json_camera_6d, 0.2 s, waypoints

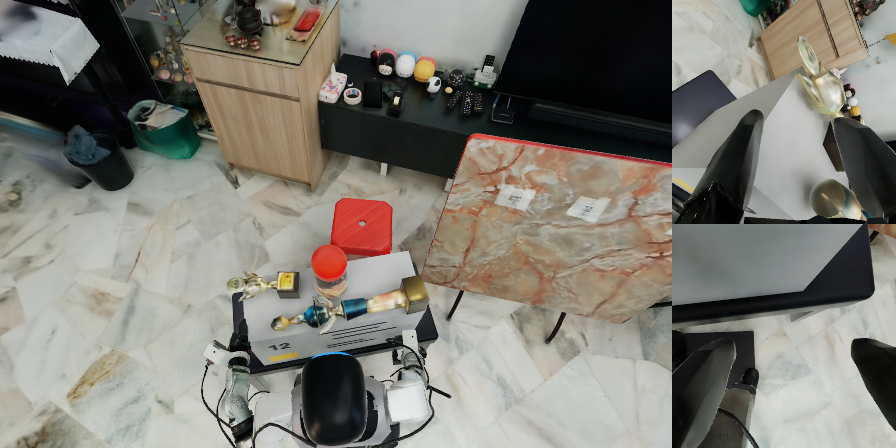R 251 445 1351, 7 8 99, 99 -9 -6, 76. L -278 304 1112, -18 -57 80, 49 -76 -43, 51. Camera 1526, -2 -54 -84
{"right": {"position": [0.251, 0.445, 1.351], "rotation": [-0.086, -0.993, 0.084, 0.994, -0.091, -0.059], "gripper": 0.076}, "left": {"position": [-0.278, 0.304, 1.112], "rotation": [-0.852, -0.315, -0.419, 0.491, -0.760, -0.426], "gripper": 0.051}}

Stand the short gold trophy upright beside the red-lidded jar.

{"right": {"position": [0.251, 0.445, 1.351], "rotation": [-0.086, -0.993, 0.084, 0.994, -0.091, -0.059], "gripper": 0.076}, "left": {"position": [-0.245, 0.251, 1.128], "rotation": [-0.954, -0.180, -0.240, 0.266, -0.875, -0.405], "gripper": 0.046}}
